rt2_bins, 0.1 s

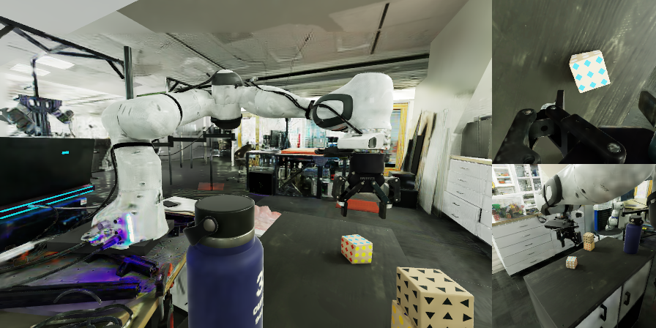R 602 -34 480, 0 0 -100, 100 -7 0, 86. Camera 346 -535 669, -8 99 -11, 100 8 0

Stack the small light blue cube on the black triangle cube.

0 128 128 123 128 128 137 5
